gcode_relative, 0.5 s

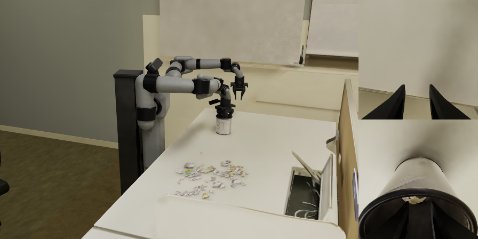R 393 182 67, -1 0 -100, 67 74 -1, 25. L 470 419 130, 0 -1 -100, -100 0 0, 28. Base. Camera 393 -1880 823, -11 93 -34, 99 12 0

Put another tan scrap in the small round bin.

T1 G91 G1 X0.6 Y-3.8 Z54.1 A0.2 B-0.3 C-0.3 S24.8
T2 G91 G1 X0.0 Y0.0 Z0.0 A0.0 B0.0 C0.0 S28.4
